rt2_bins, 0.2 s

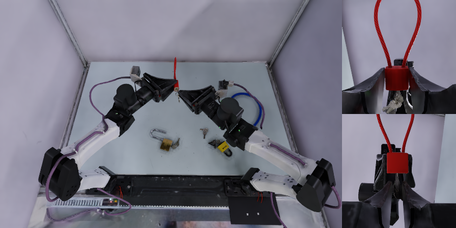R 267 -10 348, 78 63 2, 12 -11 -99, 14. L 309 27 350, 68 -73 8, -13 -1 99, 32. Camera -186 26 966, 51 1 -86, 1 -100 0

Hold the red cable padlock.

0 128 128 128 128 128 128 255 128 128 128 128 128 128 254
